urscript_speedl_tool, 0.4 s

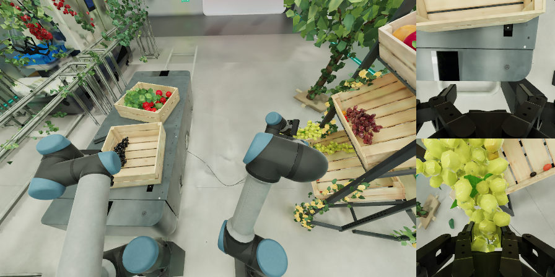R 522 790 698, 68 70 23, -29 54 -79, 33. L -498 668 308, 1 100 -2, 100 -1 -1, 85. Camera 978, -2 76 65, 100 3 0

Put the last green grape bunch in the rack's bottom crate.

speedl(in_tool([0.256, 0.152, 0.341, -0.19, 0.39, -0.03]), a=5) # right
rq_move(255) # right
speedl(in_tool([0.000, 0.000, 0.000, 0.00, 0.00, 0.00]), a=5) # left
rq_move(0) # left
